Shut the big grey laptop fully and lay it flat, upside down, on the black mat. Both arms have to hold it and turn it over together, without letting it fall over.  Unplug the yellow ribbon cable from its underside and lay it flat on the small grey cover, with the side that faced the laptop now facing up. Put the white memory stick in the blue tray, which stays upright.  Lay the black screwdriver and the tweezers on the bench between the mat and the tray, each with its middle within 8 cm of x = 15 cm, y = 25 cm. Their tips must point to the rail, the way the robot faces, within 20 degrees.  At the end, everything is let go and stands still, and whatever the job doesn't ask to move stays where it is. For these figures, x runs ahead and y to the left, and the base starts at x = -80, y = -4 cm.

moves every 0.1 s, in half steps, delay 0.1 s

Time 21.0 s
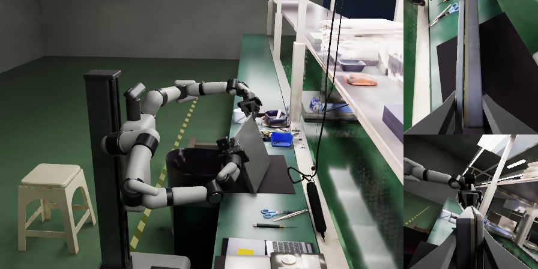C520 R534651647510459591591466475023e440678592 L555655719499557418410535525022e470640791

R527486494507482521490 L476470501481492527490
R528490500507484521490 L480472505480494527490
R527492502507486521490 L485474506480494527490
R523494507507488523490 L489476508477494525490
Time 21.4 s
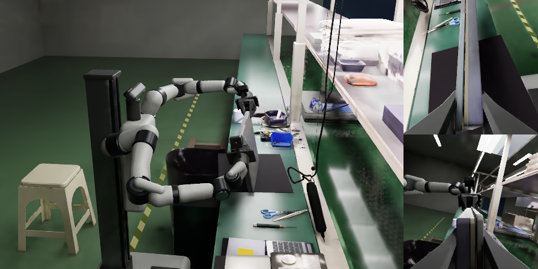C520 R539649647507455589597483484022e445677593 L552652721494546412403517515022e468638792

R521496509507490521490 L493480509475496526490
R522496511507494519490 L502482512475498524490
R520496511507496521490 L508482513473498524490
R520498511505498523490 L512484511473498524490
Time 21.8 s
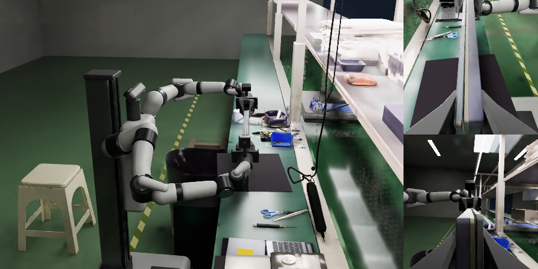C520 R543649649510453588599499489023e448676594 L552651723490531405401501511022e468639792

R518498512505500522490 L514484512473498526490
R516500512505500522490 L516484512473498526490
R518502512505500523490 L518486512473498524490
R519502509505500522490 L521488509473496524490
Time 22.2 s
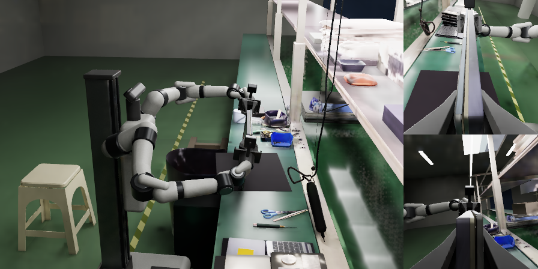C520 R547649651518452586598516489023e448675594 L555651725488513402402484510023e471643791

R521504509505500522490 L523490509473496524490
R523506507505500522490 L525492509473494524490
R527506506507500521490 L527492506473492524490
R531510506507500523490 L533496506475492526490
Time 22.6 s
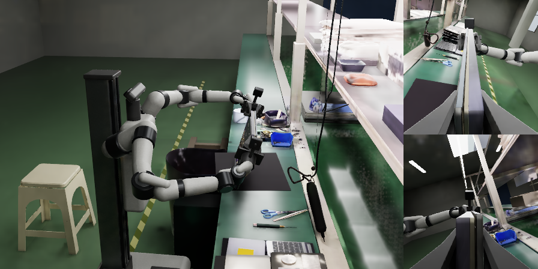C520 R552651652526453584594533489023e449673594 L560652726491495400406468510023e475648790

R535510503507502523490 L539498503477492525490e523536491
R540510500507502523490 L542500498477490525490e524538487
R544510498507500523490 L546502498477488525490
R548514495508502525490 L548506495481490527490
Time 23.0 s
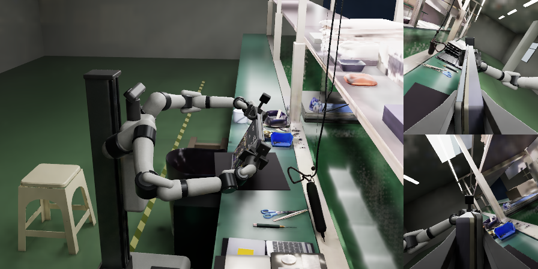C520 R559656652536456582586551490023e453674596 L568656726501482402414450508023e479654787

R550514497508502525490 L552508495483490527490
R550520497508502525490 L552514495485490526490
R550524497508502527490 L552518495487490526490
R548532497506504527490 L550526497492488527490
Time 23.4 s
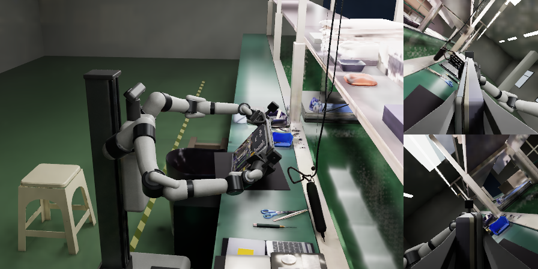C520 R569663651546461580573568491023e458674600 L578662725512476404427433508023e485658781

R546536498504504528490 L550532497496488529490
R542540498498508529490 L546538500504484526490
R540542498492512527490 L543540502509480523490
R536544499485514524490 L536542499515480522490
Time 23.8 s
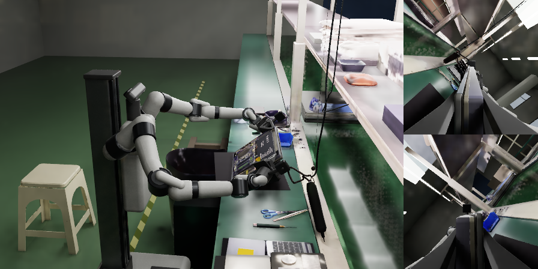C520 R577672650557472577556582489023e463674603 L586671724526480405442419501023e490660775

R534546497481514525490 L537548505519478522490
R529546494477514525490 L533548506523478519477e498506502
R527548494475514526475 L529550508527478519475e497506505
R523546493475514524474 L525550507527480517474
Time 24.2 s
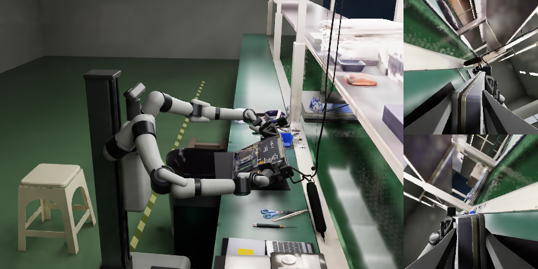C520 R582680649567491574539589475029e465672604 L592680724540497409456412484029e490661775

R520544495475512522472 L521546507526482515472
R516540496475510522471 L517542508526484513470
R514536496476508519470 L515538506526488511469
R512536498478506517469 L513538506526488511468
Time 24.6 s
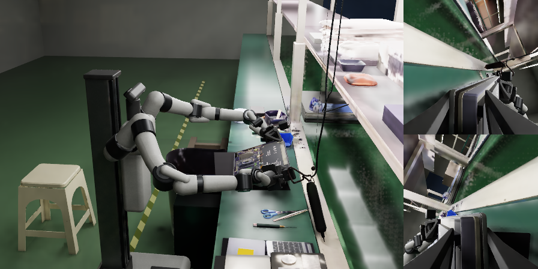C520 R585687649572511569523589461033e467670605 L595687724548513414467411468034e490660774

R512538498478506517468 L513538506526488513467
R510540499478504519467 L513540506524490513466
R508536501480504519490e519502518 L511536507522492511464
R504528501486502512490e514506512 L509528505517494506464
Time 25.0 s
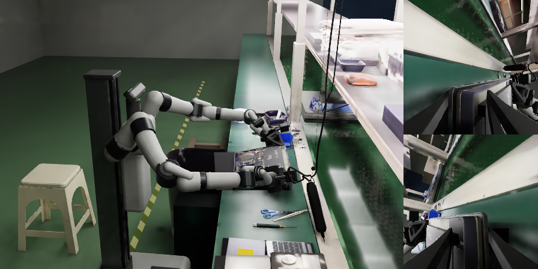C520 R587694648572527564510587451036e469669608 L597694725552529419478413455038e491659773

R503524504489500510490 L507522505515494504463
R503524506489500510490 L505522505515494506490
R503522504487500510490 L505522505513496506490
R501520504489500510490 L505520505513496504490
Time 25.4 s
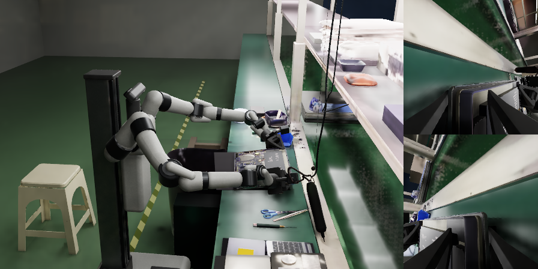C520 R588697648571533562505586448037e471669609 L598697725553535423483415450039e492659771

R501516504489498508490 L506514503510496503490
R501516506491498507490 L505516503511498505490
R501518506489498508490 L505516503511498505490
R499512506490498503490 L505510503510498501490
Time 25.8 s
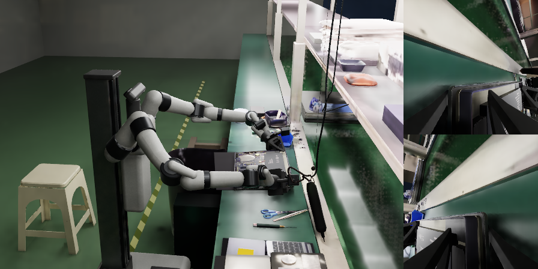C520 R588700648570538561500584446038e473668611 L598700725553539424486416448040e493659770

R499506506492498501490 L503506504508498499490
R499504506492498501490 L503502504508498499490
R499504506492498501490 L502502502506500499490
R499504506494498501490 L502502502
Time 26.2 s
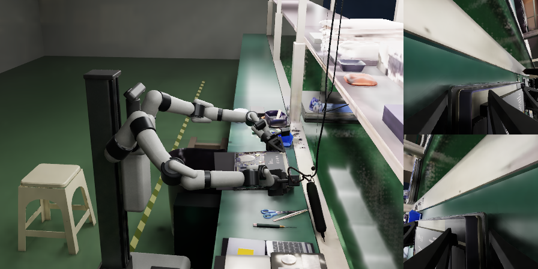C520 R588700647570539560500584446038e473668611 L598700725553540425487417446040e493659769

R499504506494498501490 L503502504
R499502506494498499490
R499502506
R499502506
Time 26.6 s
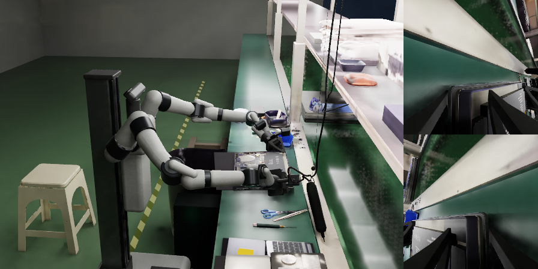C520 R588701647570541559500582443038e473668611 L598701725553541426487418445040e493659769

R499500506
R499500506
R499500506
R499500506
R502496502 L505494495500500498490
R504490497499500496490 L511488490501500494490
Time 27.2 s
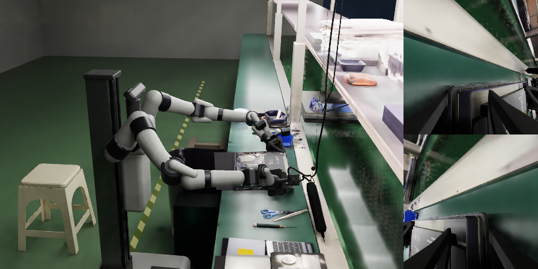C520 R588701647570541559500582443038e473668611 L598701726552542426486418444041e494659769

R507484493501500492490 L514484486499502492490
R509480491501502490490 L520476483497502490490
R511476488503502490490 L519472479495502491490
R509476489505502489490 L517470479493502491490
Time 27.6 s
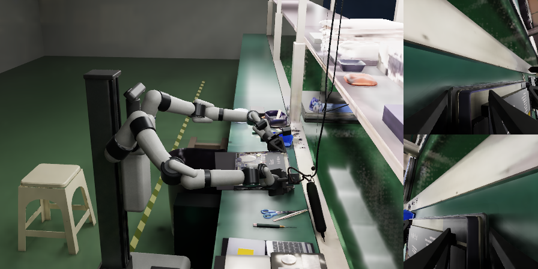C520 R589700646571541557502580441039e473668611 L600700725553542426483420442041e494658767

R507480491505502493490 L514474482493500493490
R505484493505502495490 L510478485493500495490
R507486493505502495490 L508482485493500495490
R505486493505502495490 L508482487493500495490
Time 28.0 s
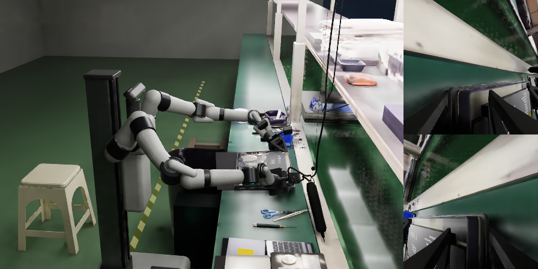C520 R589699646572540557503580440039e472668610 L601699724553541426481420443041e495658766

R505486495505502495490 L508480487493500495490
R505486495505502495490 L508482487493500495490
R505488495506502497490 L506482487494500497490
R505490495506502497490 L506482487494500497490
R505492495 L506484487494500497490
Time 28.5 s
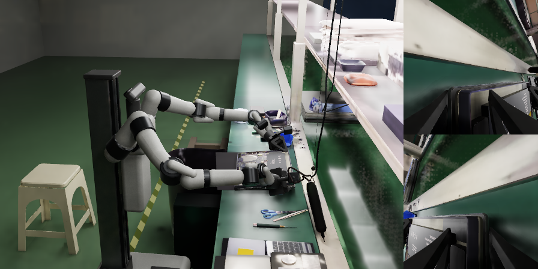C520 R589699646572539557504580441039e472668610 L601699724553541426481420443041e495658766

R503494495 L504486487494500497490
R504494497 L503488490494500497490
R502496498 L503490490494500499490
L501494492
